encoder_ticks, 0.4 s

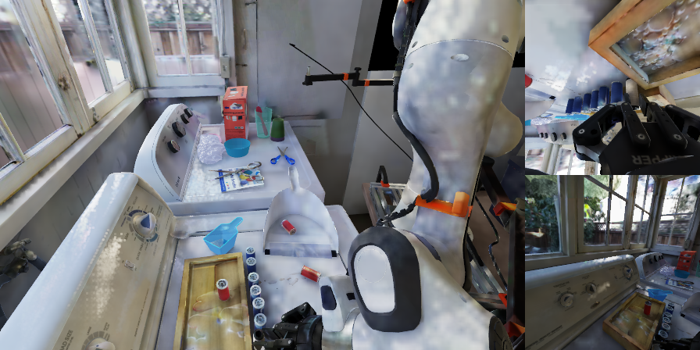R joints 49 28 13 -115 -70 123 134, 414 450 57, 66 -27 -70, 38 93 0, 22. Camera 385 679 558, 12 -83 -54, -99 -15 0
2606,2369,2194,735,1248,3446,3576,22

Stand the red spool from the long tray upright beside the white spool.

2610,2345,2202,728,1268,3433,3561,23
